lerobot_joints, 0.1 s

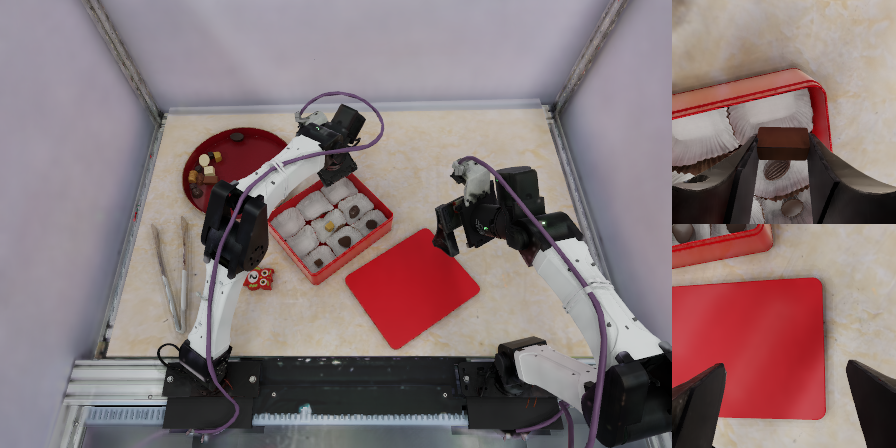R joints 13 62 51 -37 -19 -10, 266 -197 167, 53 46 -71, 54 -83 -14, 88. L joints -33 130 116 -50 -21 -58, 465 45 89, 52 7 -85, 45 -87 20, 35. Camera -158 16 959, 49 3 -87, 1 -100 -3
{"right_j1.pos": 12.6, "right_j2.pos": 61.9, "right_j3.pos": 50.9, "right_j4.pos": -36.8, "right_j5.pos": -18.9, "right_j6.pos": -9.8, "right_grip.pos": 99, "left_j1.pos": -33.2, "left_j2.pos": 129.9, "left_j3.pos": 115.5, "left_j4.pos": -49.9, "left_j5.pos": -20.7, "left_j6.pos": -58.4, "left_grip.pos": 39}

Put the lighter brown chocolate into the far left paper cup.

{"right_j1.pos": 12.6, "right_j2.pos": 61.9, "right_j3.pos": 50.9, "right_j4.pos": -36.8, "right_j5.pos": -18.9, "right_j6.pos": -9.8, "right_grip.pos": 100, "left_j1.pos": -34.3, "left_j2.pos": 128.8, "left_j3.pos": 115.3, "left_j4.pos": -49.6, "left_j5.pos": -24.5, "left_j6.pos": -59.9, "left_grip.pos": 31}
